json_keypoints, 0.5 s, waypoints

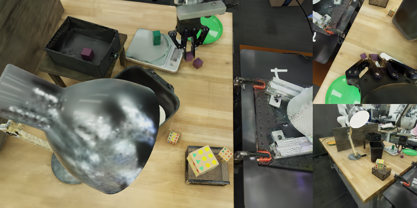R 382 -185 65, -17 47 -87, 94 34 0, 25. Camera 439 331 691, 4 -44 -90, -99 -13 2
{"arm": {"points": [401.5, -240.6, 169.0, 360.4, -192.3, 64.7, 403.0, -176.9, 64.9]}}

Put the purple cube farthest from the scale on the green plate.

{"arm": {"points": [363.9, -366.5, 173.1, 312.5, -330.8, 70.2, 326.7, -316.5, 70.1]}}
